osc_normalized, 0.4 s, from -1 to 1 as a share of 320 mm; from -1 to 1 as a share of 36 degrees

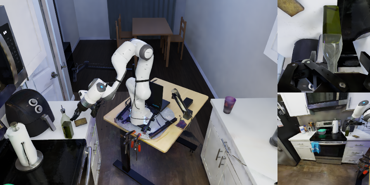R 469 -221 208, 32 -57 -76, 87 50 -1, 88. Camera 1107 802 1160, -67 -48 -56, -58 81 0

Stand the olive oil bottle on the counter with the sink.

[0.000, 0.003, 0.001, -0.003, 0.003, 0.004, -1.00]
